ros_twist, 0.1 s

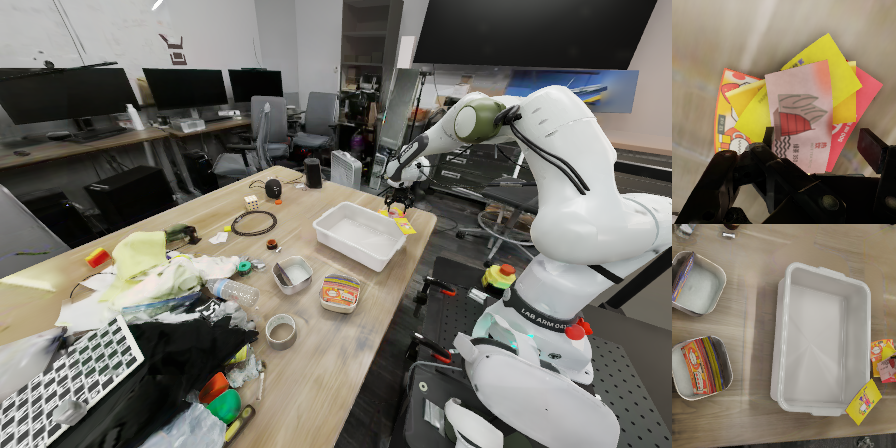R 454 -518 30, -1 2 -100, -94 -34 0, 74. Camera 276 507 657, 37 -72 -59, -87 -48 3

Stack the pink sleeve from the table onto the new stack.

twist: {linear: {x: 0.006, y: 0.005, z: -0.015}, angular: {x: 0.00, y: 0.00, z: 0.00}}
gripper: {position: 0.074}
